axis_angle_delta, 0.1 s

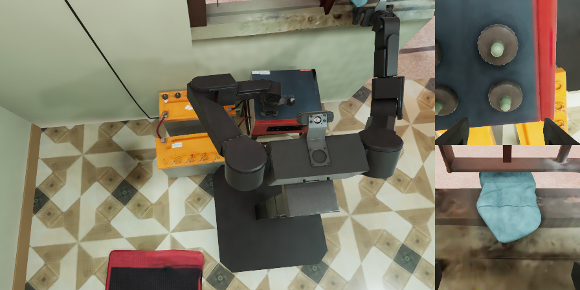R 647 -401 938, 89 0 -47, 0 -100 1, 99. L 346 14 679, -1 1 -100, -99 17 2, 56. Camera -165 293 1837, 29 -2 -96, -8 -100 0

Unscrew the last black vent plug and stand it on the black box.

right position: 0.0 0.0 0.0; gripper: 10.0
left position: 1.5 -1.0 4.3; rotation: -0.55 -0.81 0.18 1.2; gripper: 5.8
